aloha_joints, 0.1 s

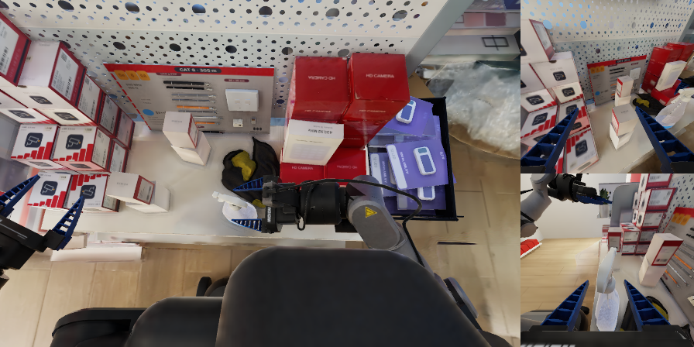R joints -13 -30 23 -125 98 -64 39, 249 76 209, 0 94 -34, 100 0 0, 67. L joints 26 23 70 -122 -66 -81 -38, 243 421 321, 90 -36 -25, -37 -93 0, 101. Camera 145 21 838, 28 1 -96, 4 -100 0
[0.455, 0.402, 1.225, -2.125, -1.149, -1.406, -0.662, 1.00, -0.229, -0.525, 0.394, -2.174, 1.713, -1.117, 0.688, 0.66]

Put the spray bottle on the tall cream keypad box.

[0.455, 0.402, 1.225, -2.125, -1.149, -1.406, -0.662, 1.00, -0.231, -0.525, 0.393, -2.173, 1.713, -1.117, 0.689, 0.27]
